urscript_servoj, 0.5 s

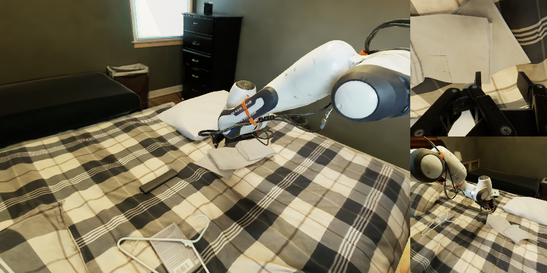R joints 4 54 -11 -83 9 156 7, 797 -78 132, 33 -9 -94, 27 96 0, 50. Camera 189 544 693, 65 -56 -52, -63 -78 5
servoj([0.0636, 0.9362, -0.1834, -1.4482, 0.1491, 2.7282, 0.1176])
rq_move(110)

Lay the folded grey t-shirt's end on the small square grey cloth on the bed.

servoj([0.0780, 0.8629, -0.1872, -1.5611, 0.1398, 2.7751, 0.1058])
